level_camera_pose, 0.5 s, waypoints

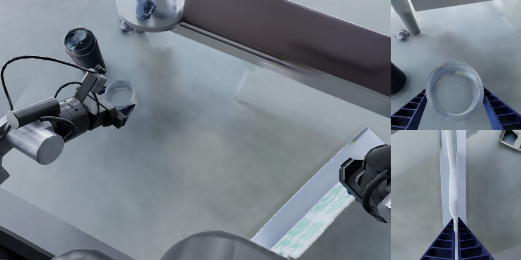R 312 658 114, 16 97 21, 66 5 -75, 6. L -200 802 396, 50 58 64, 79 0 -61, 84. Camera 875, 0 94 35, 100 0 0
R578664278516597521566505425006 L450701349550558564579500439084

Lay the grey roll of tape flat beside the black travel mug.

R578664278516597521566505425000 L424702350534558574591500458043
